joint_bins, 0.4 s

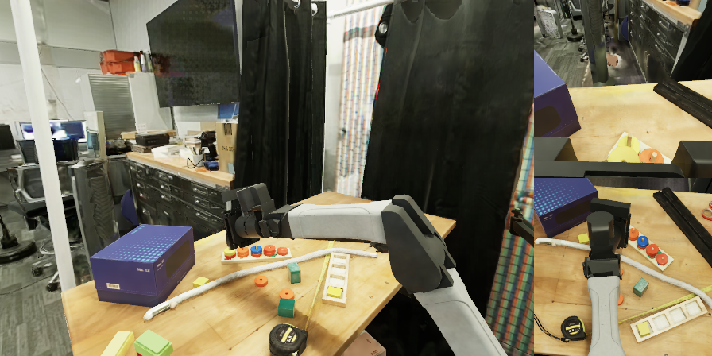R joints 9 125 112 -9 16 6, 628 56 85, 92 -13 -37, -14 -99 0, 32. Camera 66 440 447, 71 -66 -25, -69 -73 -4

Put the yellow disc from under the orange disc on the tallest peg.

125 133 130 131 125 127 73
